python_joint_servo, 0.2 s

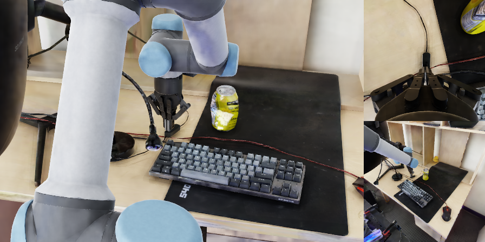R joints -182 -54 95 -132 -90 19, 652 115 40, 1 0 -100, -36 -93 -1, 1. Camera -483 -107 712, 86 14 -50, 16 -99 0
arm.servo_j([-3.172, -0.934, 1.663, -2.312, -1.570, 0.338])
arm.gripper.move(0.001)

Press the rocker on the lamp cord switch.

arm.servo_j([-3.173, -0.932, 1.663, -2.310, -1.571, 0.338])
arm.gripper.move(0.000)
